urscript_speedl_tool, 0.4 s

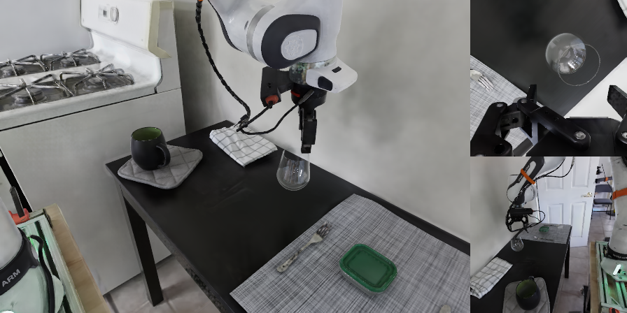R 169 342 610, 9 98 15, 11 -16 98, 83. Camera 507, 0 54 84, 100 0 0

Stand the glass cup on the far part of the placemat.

speedl(in_tool([0.015, 0.060, 0.005, 0.13, 0.05, -0.13]), a=5)
rq_move(1)
